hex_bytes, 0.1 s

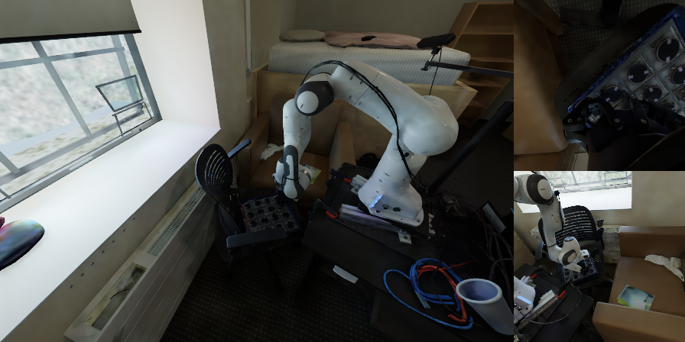R 149 865 704, 3 100 0, -47 2 -88, 45. Camera 618, 0 65 76, 100 0 0

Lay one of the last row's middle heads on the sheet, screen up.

8057FD7C6800800800B29
